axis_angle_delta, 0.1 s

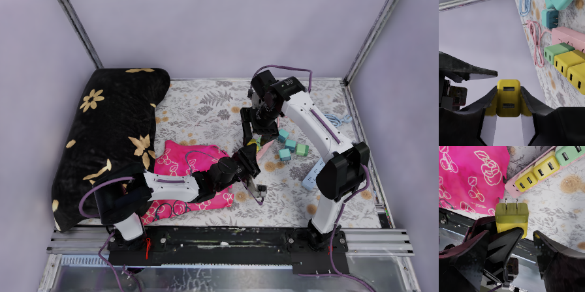R 283 -90 200, 10 31 -94, 19 -94 -29, 59. L 268 -91 170, 59 -77 -24, -4 27 -96, 26. Camera -181 3 952, 51 2 -86, 1 -100 -2

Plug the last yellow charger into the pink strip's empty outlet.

right position: 1.2 -1.9 2.0; rotation: -0.72 -0.69 -0.09 1.9; gripper: 6.0
left position: -0.3 0.2 -0.2; rotation: -0.46 0.81 0.36 6.4; gripper: 0.0
